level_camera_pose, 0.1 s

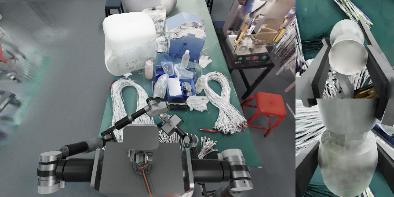R 118 1196 621, -48 39 79, 72 -34 61, 43. L 104 1152 612, 31 94 17, 93 -33 17, 30. Camera 1301, 0 84 55, 100 0 0
R530799405452539579572466561043 L526788403531594517593467517030

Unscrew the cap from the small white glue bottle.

R529798405451539578572467561032 L526788403531594516593467517024
